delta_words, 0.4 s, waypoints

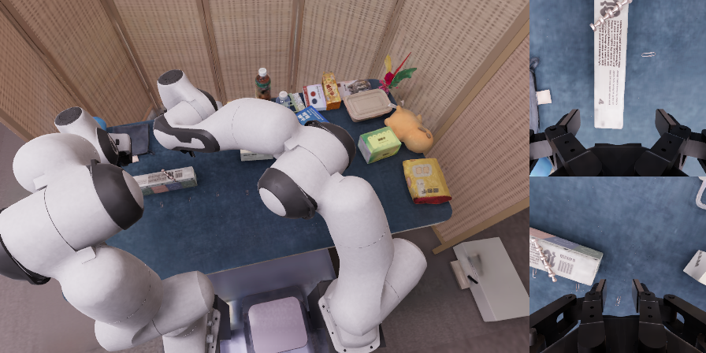R -255 937 588, 1 100 -7, 86 2 51, 30. L -496 950 496, 3 100 0, 23 -1 -97, 85. Camera 1101, -2 89 46, 100 2 0

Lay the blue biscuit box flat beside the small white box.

R right 163 down 4 away 70 tipnear 4 cw 27 tipleft 1 close 1 L right 163 down 9 away 59 tipaway 3 ccw 7 tipright 5 close 1
